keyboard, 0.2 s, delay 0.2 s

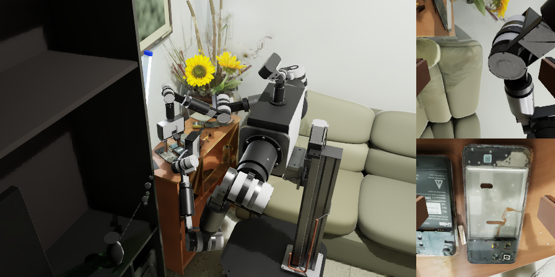R -187 1180 1647, 0 100 0, -75 0 -66, 74. L -30 1094 1618, 38 5 93, 2 -100 4, 74. Camera 1252, 0 56 83, 100 0 0

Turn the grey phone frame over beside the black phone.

-
